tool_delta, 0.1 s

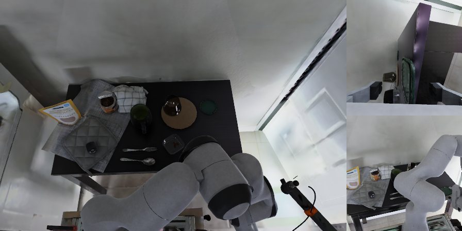R 215 1092 274, -27 20 94, 6 98 -19, 78. Camera 1105, 0 89 46, 100 0 0

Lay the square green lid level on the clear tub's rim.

R502491498500500500500
